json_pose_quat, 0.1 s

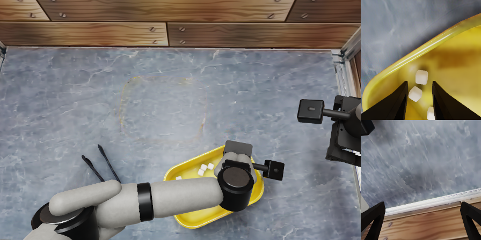R 423 -333 207, -1 0 -100, 96 -27 -1, 89. L 390 -146 42, 15 -14 -98, -97 17 -17, 28. Camera 254 -24 777, 33 4 -94, 4 -100 -3
{"right": {"position": [0.423, -0.333, 0.207], "rotation": [0.002, -0.798, -0.603, 0.005], "gripper": 0.089}, "left": {"position": [0.390, -0.146, 0.042], "rotation": [0.014, -0.637, 0.764, -0.101], "gripper": 0.028}}

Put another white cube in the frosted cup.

{"left": {"position": [0.391, -0.145, 0.031], "rotation": [0.012, -0.635, 0.766, -0.101], "gripper": 0.030}}
